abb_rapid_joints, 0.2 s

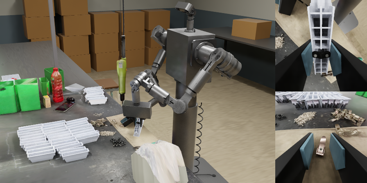R joints 130 -113 -26 50 -9 -78 -65, 424 2 23, 87 1 -50, 2 -100 1, 28. L joints -125 -94 130 -87 -42 110 69, 393 177 95, -18 -29 -94, -84 54 -1, 24. Camera 942 1678 871, -32 -88 -34, -94 34 0
T_ROB_R: MoveAbsJ [129.8,-112.5,-26.2,50.1,-9.2,-78.4,-64.5], vmax, fine, tool0;
T_ROB_R: g_MoveTo 28.3;
T_ROB_L: MoveAbsJ [-125.3,-94.3,130.3,-87.3,-41.7,109.8,68.8], vmax, fine, tool0;
T_ROB_L: g_MoveTo 24.0;

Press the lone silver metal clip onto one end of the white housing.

T_ROB_R: MoveAbsJ [129.6,-112.6,-26.4,49.5,-9.1,-77.9,-64.3], vmax, fine, tool0;
T_ROB_R: g_MoveTo 27.0;
T_ROB_L: g_MoveTo 13.7;
